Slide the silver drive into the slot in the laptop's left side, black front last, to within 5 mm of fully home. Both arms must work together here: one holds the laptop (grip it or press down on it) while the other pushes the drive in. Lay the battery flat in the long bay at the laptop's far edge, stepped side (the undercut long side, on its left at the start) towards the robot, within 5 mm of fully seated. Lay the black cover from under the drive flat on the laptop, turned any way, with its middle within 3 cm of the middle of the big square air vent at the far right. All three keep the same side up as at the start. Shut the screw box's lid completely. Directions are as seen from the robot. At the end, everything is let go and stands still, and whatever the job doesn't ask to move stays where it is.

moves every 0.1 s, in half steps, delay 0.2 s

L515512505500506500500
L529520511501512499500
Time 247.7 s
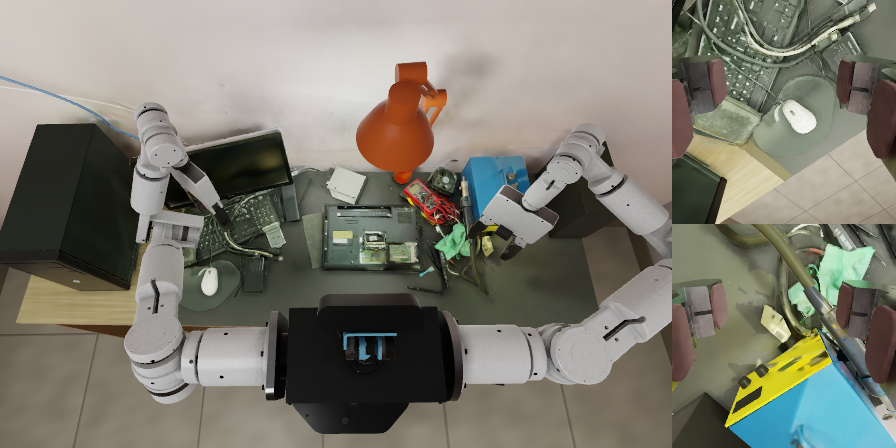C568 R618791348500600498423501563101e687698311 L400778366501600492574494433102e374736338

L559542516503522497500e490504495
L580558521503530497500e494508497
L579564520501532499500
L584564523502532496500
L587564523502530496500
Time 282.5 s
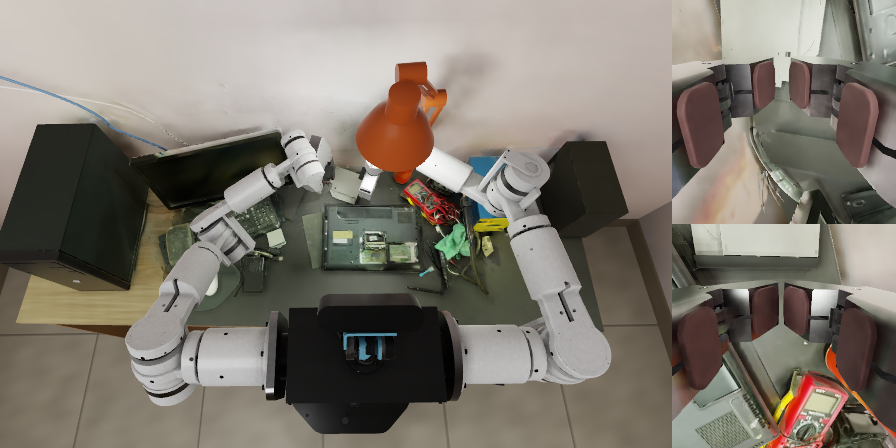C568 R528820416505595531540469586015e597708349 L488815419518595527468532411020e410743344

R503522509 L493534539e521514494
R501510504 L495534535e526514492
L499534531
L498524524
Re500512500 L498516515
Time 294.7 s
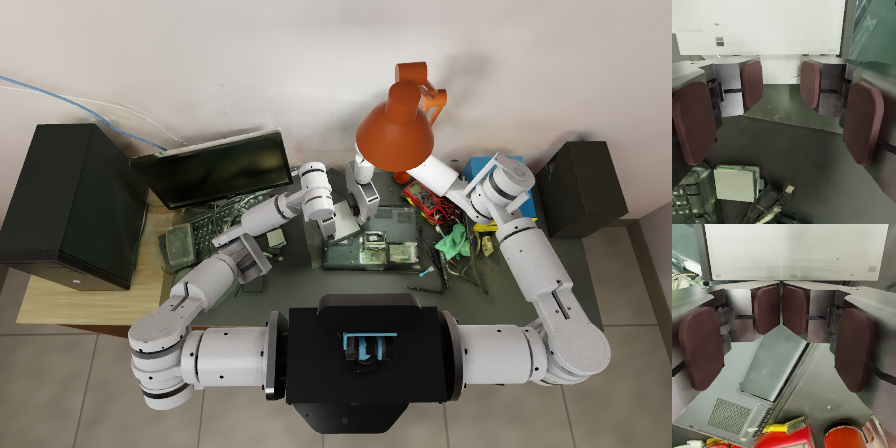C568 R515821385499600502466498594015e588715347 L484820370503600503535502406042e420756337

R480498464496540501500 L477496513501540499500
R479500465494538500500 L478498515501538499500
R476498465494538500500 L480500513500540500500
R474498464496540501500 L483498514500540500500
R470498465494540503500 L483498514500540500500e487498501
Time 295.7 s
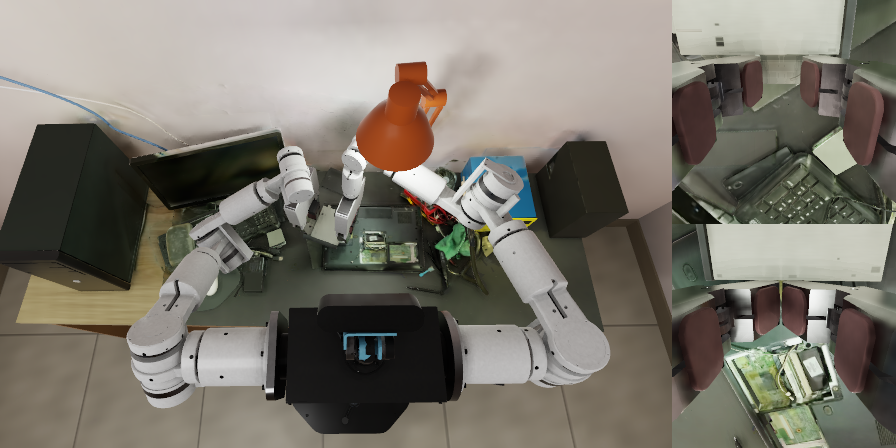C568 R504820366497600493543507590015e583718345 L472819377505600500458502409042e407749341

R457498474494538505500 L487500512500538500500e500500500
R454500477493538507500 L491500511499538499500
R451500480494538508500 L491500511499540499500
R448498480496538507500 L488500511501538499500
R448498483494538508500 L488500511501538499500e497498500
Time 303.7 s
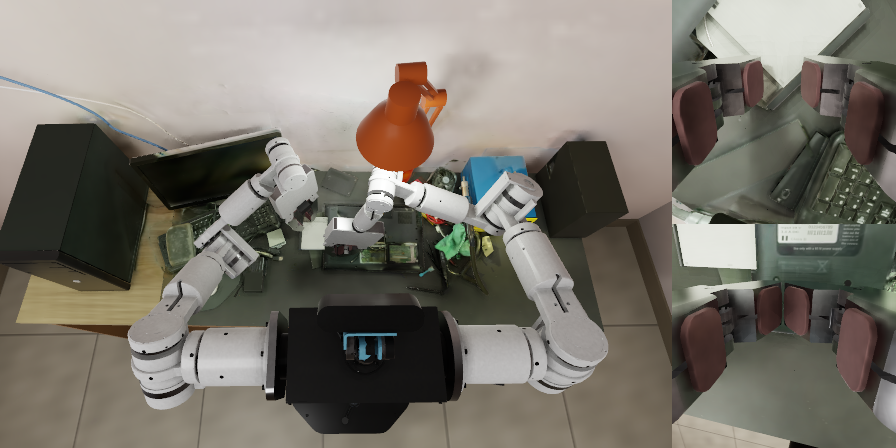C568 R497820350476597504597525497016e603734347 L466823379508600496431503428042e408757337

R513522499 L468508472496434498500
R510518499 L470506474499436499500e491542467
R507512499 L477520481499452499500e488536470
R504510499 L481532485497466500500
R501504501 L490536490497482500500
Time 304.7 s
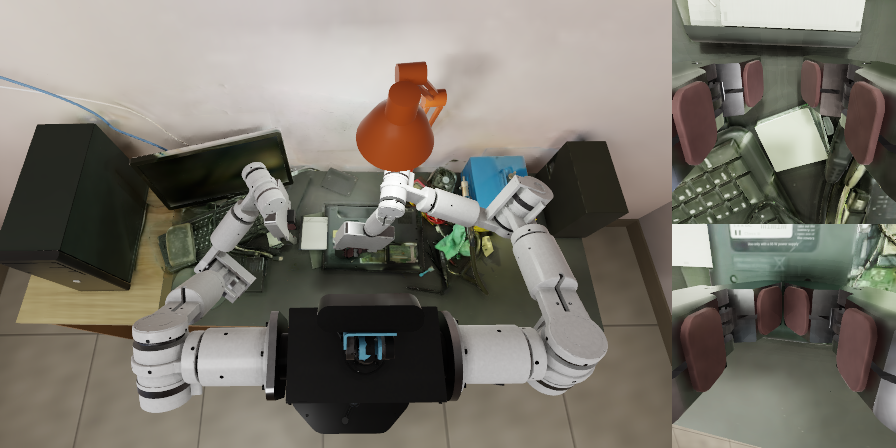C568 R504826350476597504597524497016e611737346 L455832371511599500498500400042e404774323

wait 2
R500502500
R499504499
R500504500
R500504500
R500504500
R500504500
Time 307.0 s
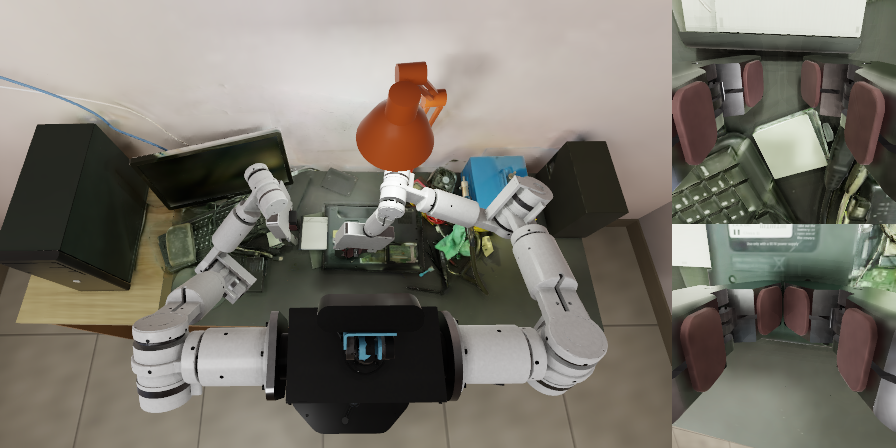C568 R504827350476597504597524497015e611737346 L456833371511599499498500400042e405775323

L518496499
L518494499
L520494501
L518496502
L517498501
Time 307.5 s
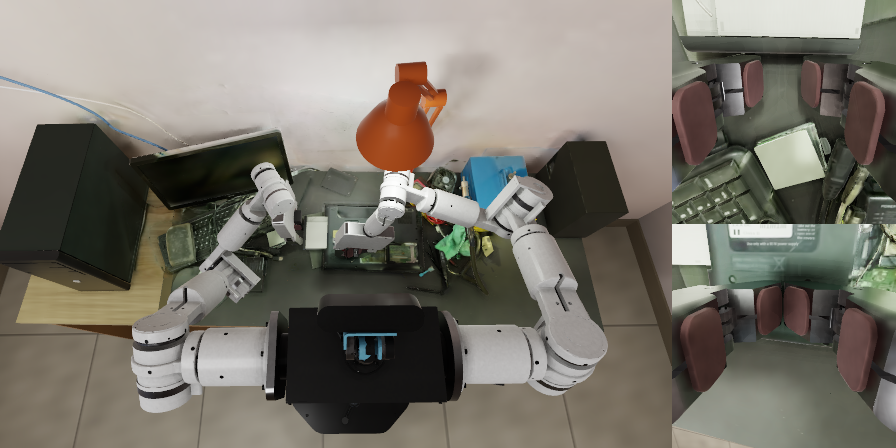C568 R504827350476597504597524497015e611737346 L461832371511599499498500400042e408774324

L518498499
L518498499
L520498501
L518496502e498490510
L520496501e495490510
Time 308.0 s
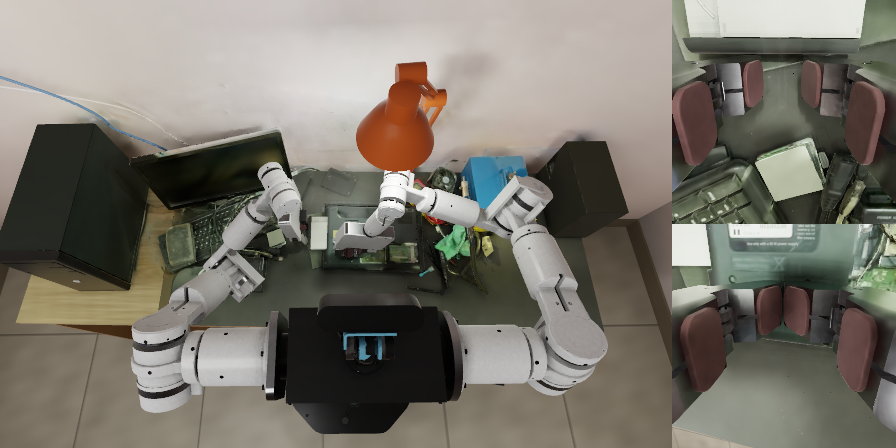C568 R504827350476597504597524497015e611737346 L465831371511599499498500400042e411773325

L515498502
L517500501
L518500499
L518498499
L517498501e495488510
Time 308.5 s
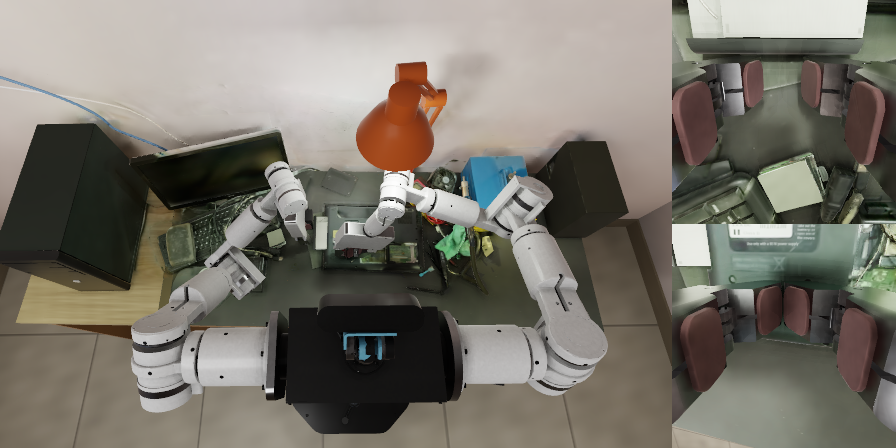C568 R504827350476597504597524497015e611737346 L470831371511599499498500400042e412771327

L511498500e488488511
L507498502
L511500500
L510500502
L511500500
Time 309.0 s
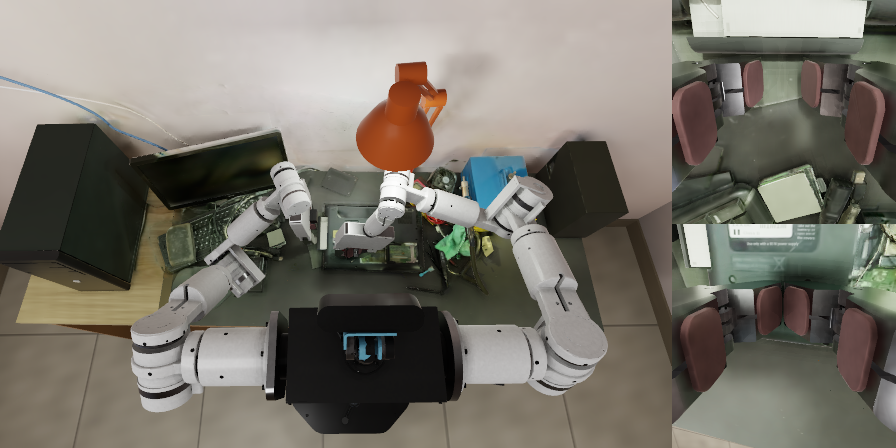C568 R504827350476597504597524497015e611737346 L474831371511599499498500400042e413769328

L511498500e490488510
L511498500e487486512
L504500502
L506500500
L507500502
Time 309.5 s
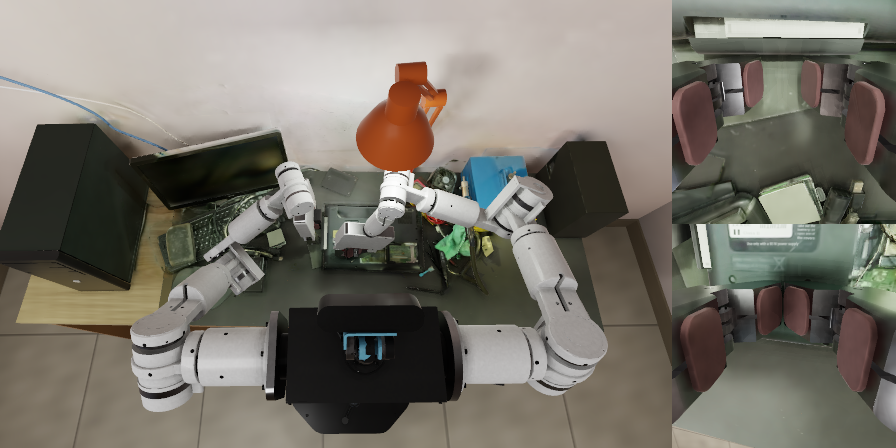C568 R504827350476597504597524497015e611737346 L477830371511599500498500400042e413767330

L506500500
L506498500
R501500499 L506498500e491492508
L506500500e488490508
L501500501
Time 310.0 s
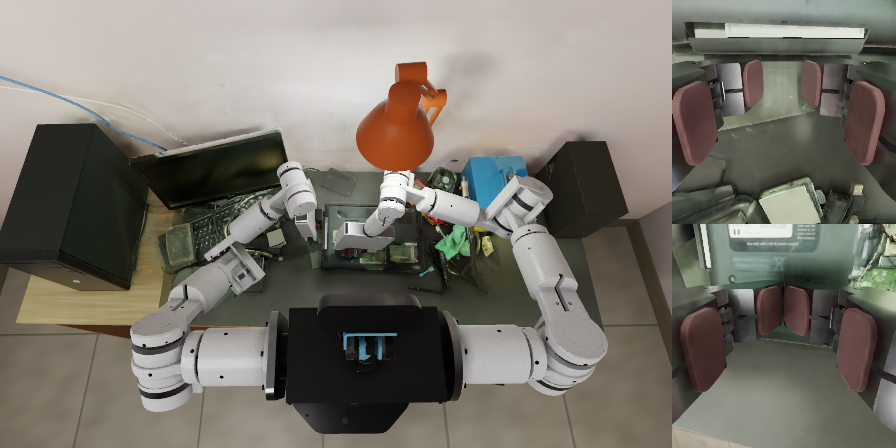C568 R504827350476597504597524497015e611737346 L478830371511599499498500400042e413766330

L503500500
L506500500
L506498500
R500502500 L506498500
L506500500
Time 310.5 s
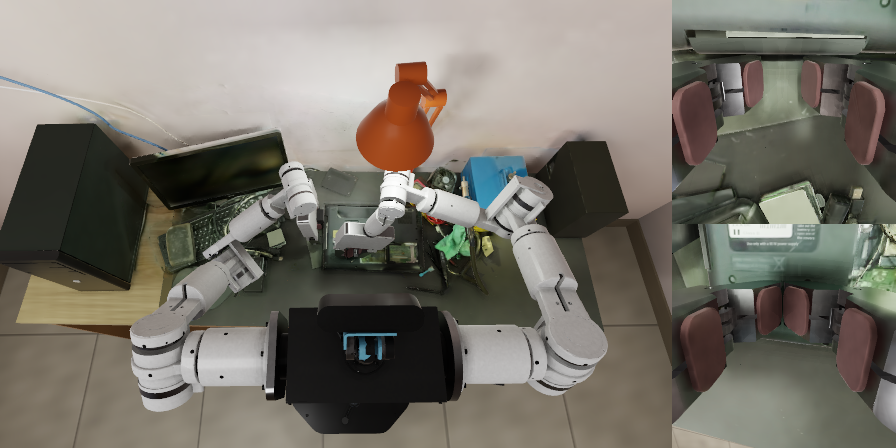C568 R504827350476597504597524497015e611737346 L479830371511599499498500400042e412765331

L506500500
L504500499
L504498499
L503498500
Le493494504
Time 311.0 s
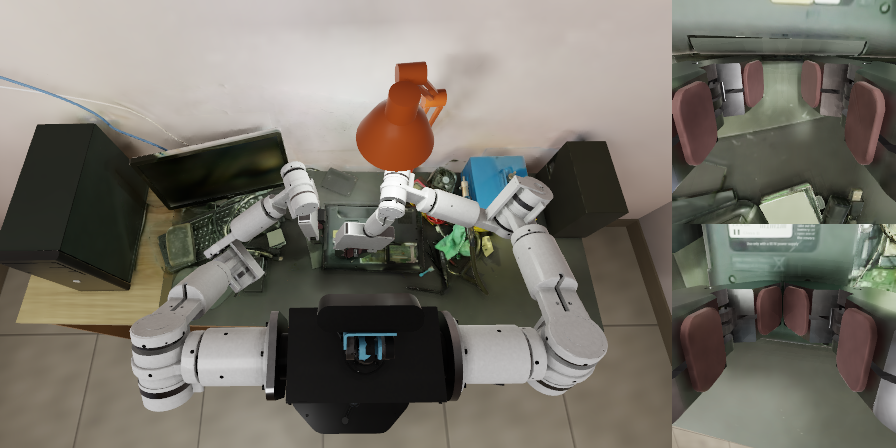C568 R504827350476597504597524497015e611737346 L480830371510599500498500400042e413765332

Le493496504
hold
R500502500
hold
L497498500
L490496501
L484482501
L482466501
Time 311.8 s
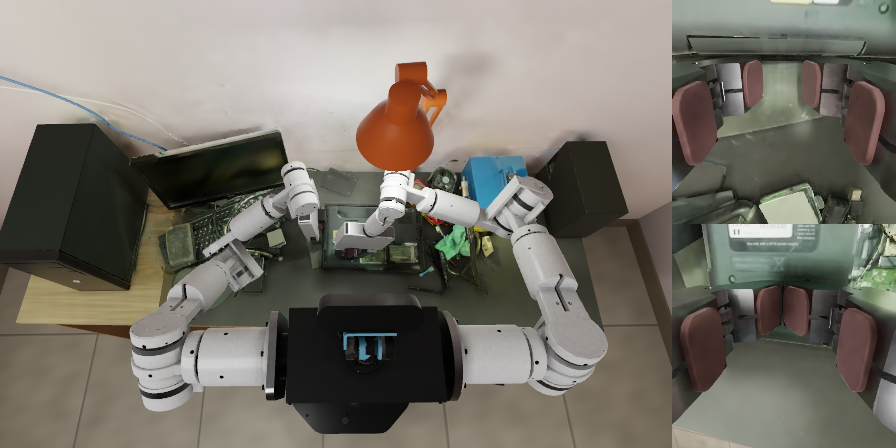C568 R504827350476597504597524497015e611737346 L480830371511599499498500400042e412764332

R500492500 L488456517504502502500
R500484500 L495450532507506502500
R501468507501494499500 L499466564511510500496
R502456514503490497500 L503488591517514501500e484462524
R506466544509478489500 L502496596518514502496e484466521
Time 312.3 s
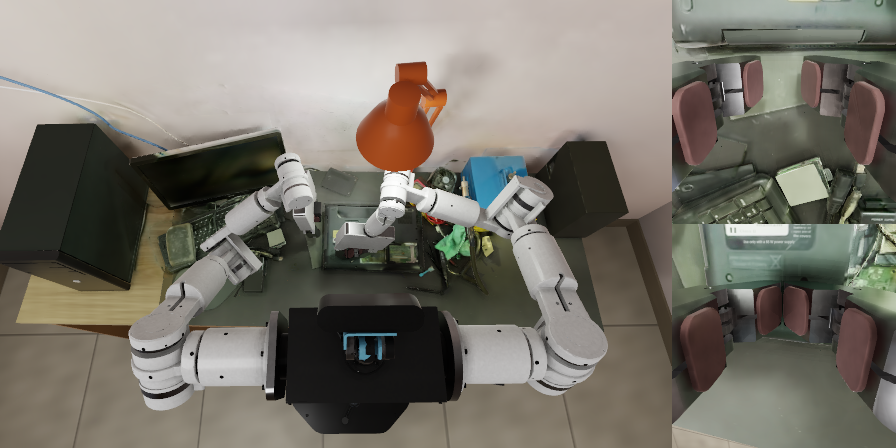C568 R505826350477597504597523498015e610736346 L477820376511599503494503400039e412758336

R511482564513464482500 L500494596520514503500
R512490574516458479500 L501494595520514503500
R513494578518454478500 L501496595518514502495
R511496580516454476500 L501496595518514502490
R513498581516454476500 L501494595517514503495
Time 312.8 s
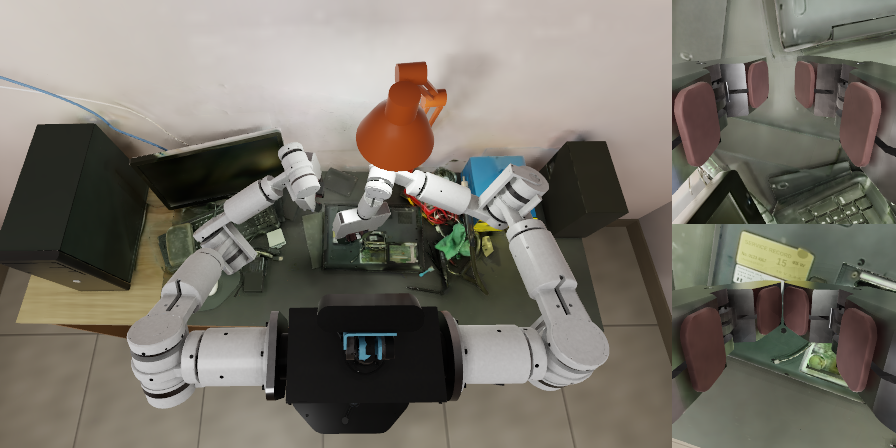C568 R507819364488599509595509530015e601725348 L479819402511598519480521404030e409751340

R513496578516454479500 L500500593517512503495
R516496578516454479500 L500506593517512503500e508500500
R514498580518454478500 L499522572510508502505e517506498
R513498578518454478500 L500536550
R514498577516454476500 L497542538
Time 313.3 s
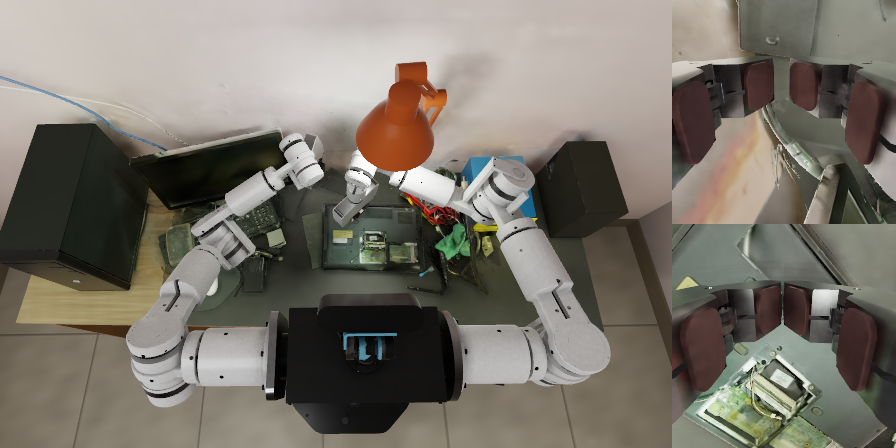C568 R511819386502597523570482569015e590715347 L478819428511594533467535412017e409747342

R516498578516454476500 L499540534
R516504581516456479500 L499528523
R517510585516458479500 L500516514
R515524568510474488500 L501508507
R511536550504492496500e503530500
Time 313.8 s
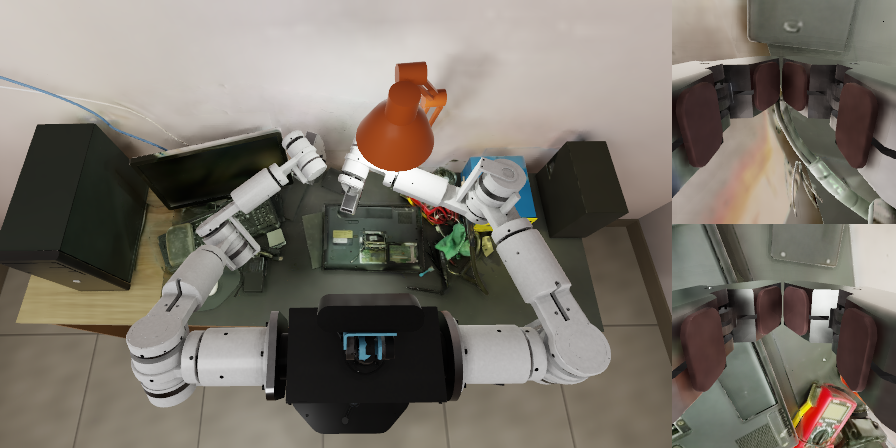C568 R515819408508591541528459587015e585712346 L478829437511594533467535412015e412747342

R511540541
R509540533
R506528524
R504520516 Le504508496
R501510507 Le504508496
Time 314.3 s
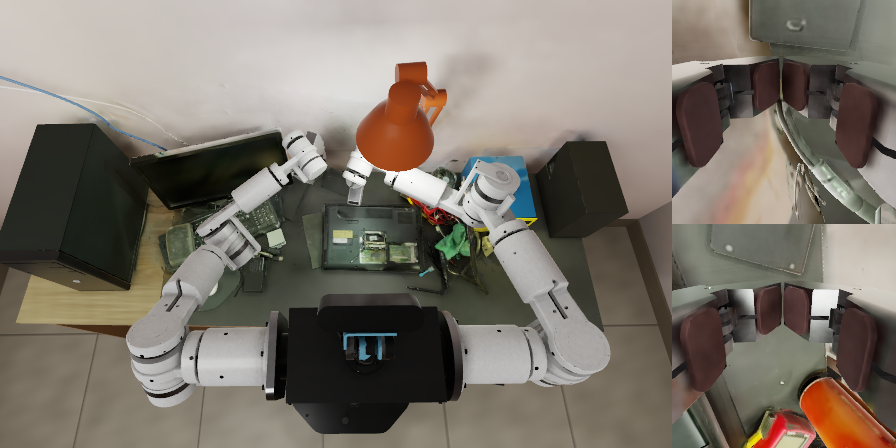C568 R518827422509589545519454587015e585717345 L478830437511594533467535412015e413746342

hold
hold
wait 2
R496508498 L499504499
R493514498 L499510496
R494516500 L502514496
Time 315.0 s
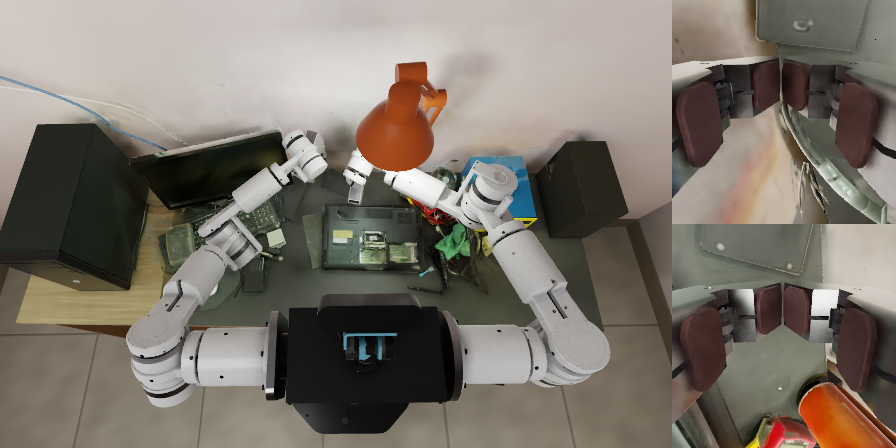C568 R518829424509589545519454587015e584718345 L479829438512593534467536413015e414747342

R496518501 L501516499
R497516500 L501514499
R499512499 L501512499
R500508500e501518499 L501510499
R500508500e501520499 L501506499
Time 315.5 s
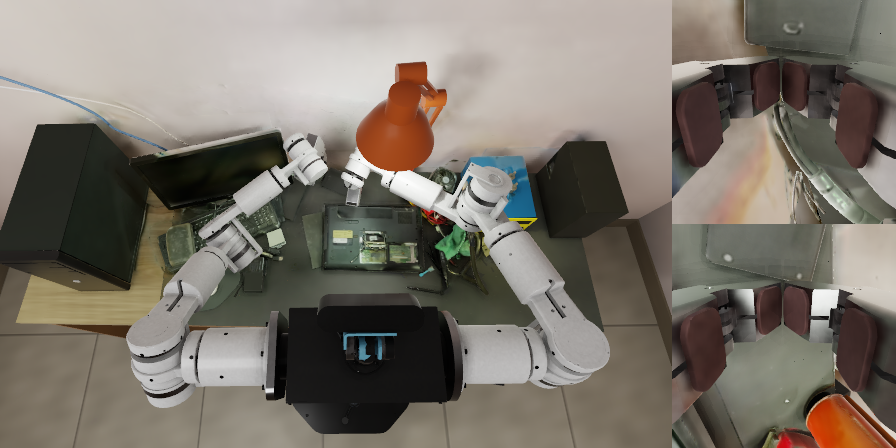C568 R516833423508589545519454587015e582721344 L479832437512593534467536413015e414749341

R497508497 L500504500
R499506499 L500504500
L500504500
R500502500 L500504500
hold
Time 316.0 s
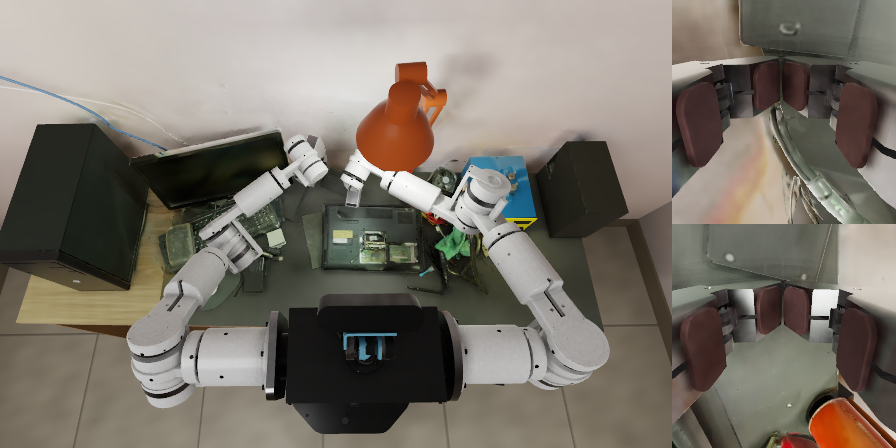C568 R517835424509589545519454587015e582723344 L479834437512593534467535413015e414749341

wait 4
L500502500
hold
hold
hold
L504506502
L504506502
L504504499
L506504500
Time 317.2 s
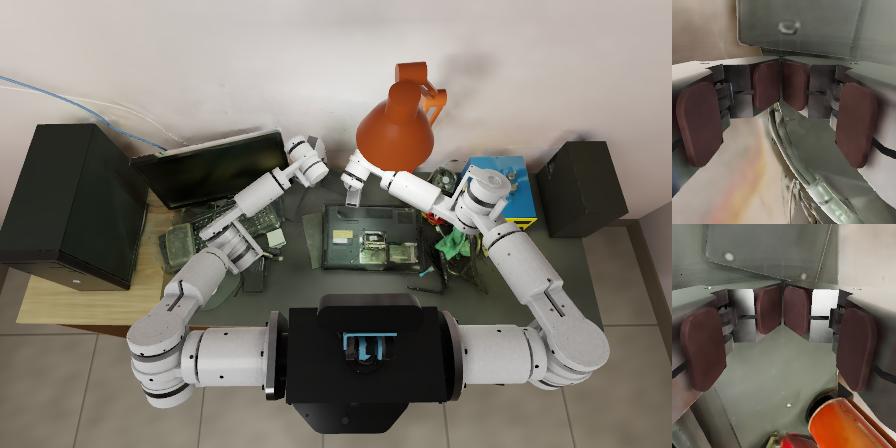C568 R517835424509589545519454587015e582723344 L479835437512593534467535412015e414750341

L504502499
L506506500
L503504500
hold
L506506500
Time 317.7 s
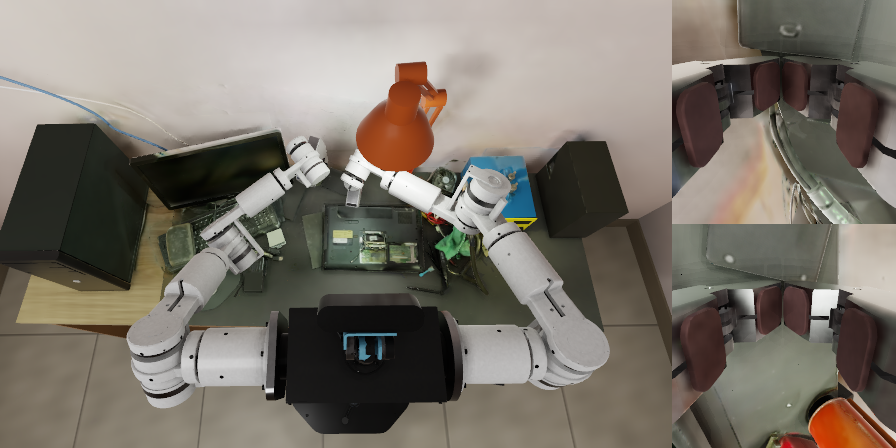C568 R517835424509589545519454587015e582723344 L480835437511593534467536413015e415750340

L507510499e509508495
L504506499
L504502499
L509510497
L504502499
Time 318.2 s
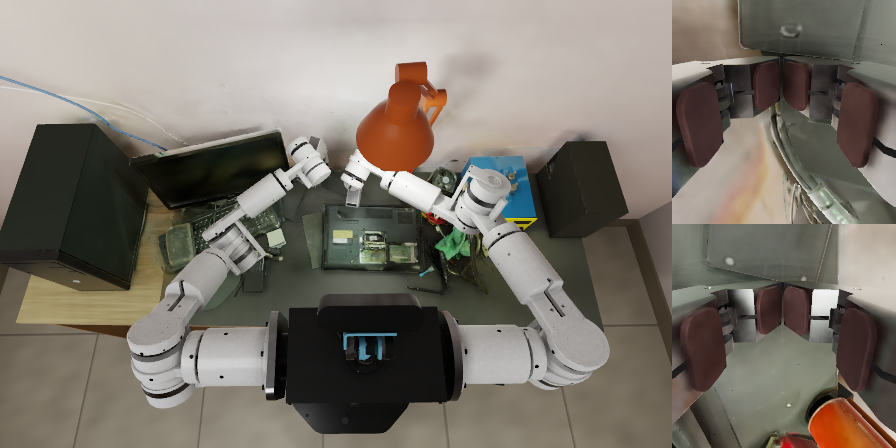C568 R517835424509589545519454587015e582723344 L480835437511593534467536413015e416750340

L506502495
L504500496
L504500499
hold
hold
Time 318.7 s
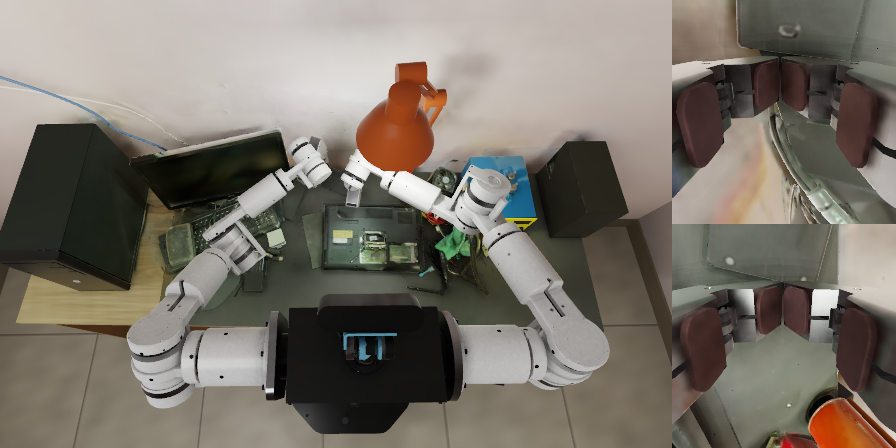C568 R517835424509589545519454587015e582723344 L480836437511593534467536413015e416750340

hold
hold
L503500497
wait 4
R499500501 L504500499
R494498503 L506498497
R494496503 L507496496
R496490501 L507490496
R497484500 L504484496
R497486500 L506484497
R497488500e503508500 L503490500
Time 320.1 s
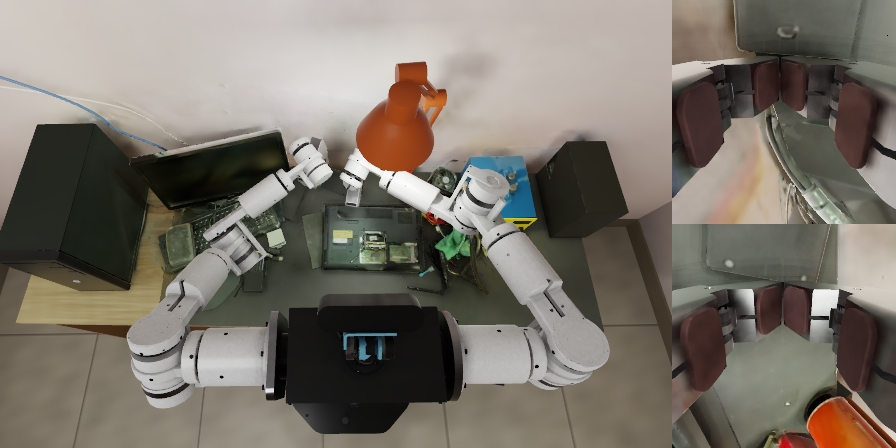C568 R517834424510589545518454587015e581723343 L481835436510594533467535412015e416750340

R497494500e503512500 L503496500
R496500498 L504498499
L504498499
hold
hold
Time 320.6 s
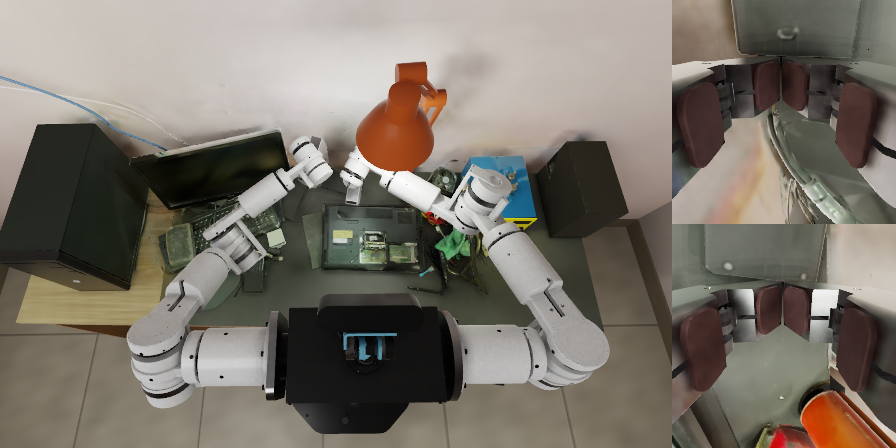C568 R517832425510589545519454587015e581723343 L481834435510594533467535412015e416750340

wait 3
R497492500 L504494499
R497488497 L504488499
R499476496 L504474496
R499464496 L504464496
R500458497 L507460496500502497500
R500458494 L506458495
R513466485 L519466485499500496500
